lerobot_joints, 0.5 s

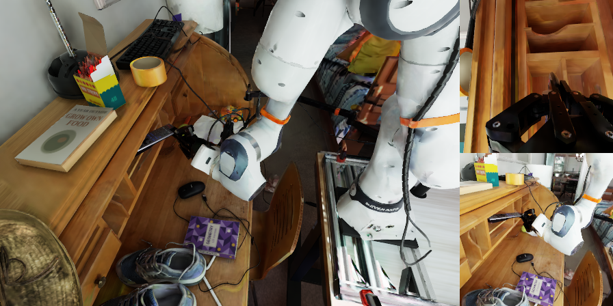R joints 5 22 2 -141 -142 101 84, 623 -72 439, 87 -50 2, 5 5 -100, 10. Camera 327 443 925, 15 -68 -72, -98 -21 0
{"j1.pos": 5.1, "j2.pos": 22.0, "j3.pos": 2.5, "j4.pos": -141.3, "j5.pos": -142.0, "j6.pos": 101.1, "j7.pos": 83.8, "grip.pos": 12}

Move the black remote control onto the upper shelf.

{"j1.pos": 5.3, "j2.pos": 29.3, "j3.pos": 3.1, "j4.pos": -129.8, "j5.pos": -137.7, "j6.pos": 104.2, "j7.pos": 77.2, "grip.pos": 0}
